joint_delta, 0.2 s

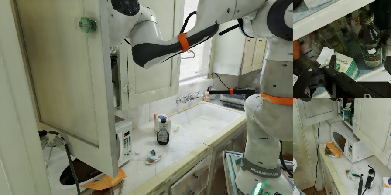R joints 11 -3 9 -107 -62 128 -72, 678 89 601, 70 -49 -52, -70 -63 -35, 77. Camera 251 682 684, 30 -91 -30, -95 -31 0

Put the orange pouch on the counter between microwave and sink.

R499482500437463530620501
